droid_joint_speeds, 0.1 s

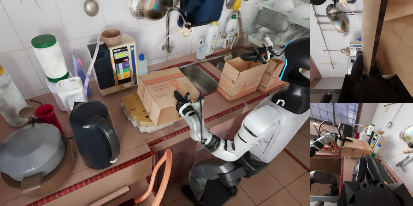R joints -20 -114 37 -20 91 -35 44, 264 -129 294, 49 87 -7, 84 -45 29, 0. L joints -10 7 38 -21 59 -42 -42, 337 192 183, 97 -24 -1, -2 -1 -100, 7. Camera -125 648 747, 58 -43 -69, -59 -81 0

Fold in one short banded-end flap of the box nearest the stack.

[0.00, 0.00, 0.00, 0.00, 0.00, 0.00, 0.00, 1.00, 0.01, -0.02, -0.01, -0.03, 0.01, 0.05, -0.03, 0.93]
